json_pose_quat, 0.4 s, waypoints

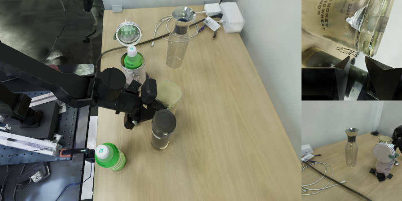R 465 -46 150, 90 -12 -42, 44 17 88, 31. Camera 417 -244 616, 4 46 -89, 100 -7 1
{"arm": {"position": [0.465, -0.046, 0.150], "rotation": [0.443, 0.566, 0.625, 0.304], "gripper": 0.031}}

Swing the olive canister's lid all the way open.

{"arm": {"position": [0.465, -0.043, 0.165], "rotation": [0.442, 0.566, 0.626, 0.303], "gripper": 0.030}}
